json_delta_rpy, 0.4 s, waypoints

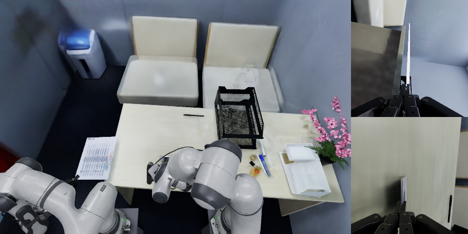R 336 20 44, 76 -6 -64, 64 -5 77, 2. L 258 555 1, 77 -63 13, 1 21 98, 2. Camera -143 -1 1271, 54 -3 -84, -2 -100 2

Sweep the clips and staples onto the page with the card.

{"right": {"position": {"x": -0.2, "y": -0.1, "z": 0.1}, "grip": 0.17}, "left": {"position": {"x": -0.1, "y": 0.2, "z": 0.0}, "rotation": {"roll": -0.1, "pitch": 0.0, "yaw": 0.1}, "grip": 0.00}}
